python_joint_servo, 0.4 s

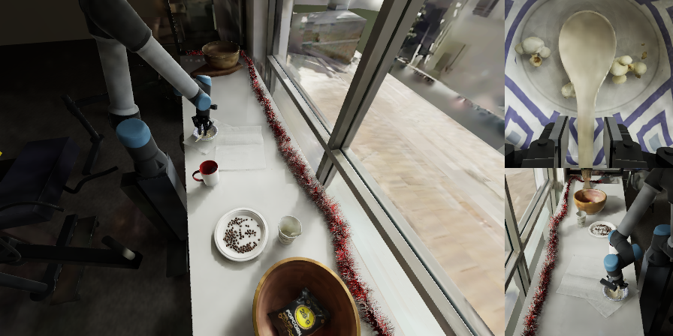R joints -154 -74 134 -130 -100 -27, 252 225 52, -22 -31 -93, 82 -58 0, 24. Camera 319 -729 836, 15 62 -77, 97 -23 0
arm.servo_j([-2.685, -1.286, 2.339, -2.276, -1.749, -0.465])
arm.gripper.move(0.024)

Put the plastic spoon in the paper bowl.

arm.servo_j([-2.684, -1.318, 2.331, -2.237, -1.749, -0.465])
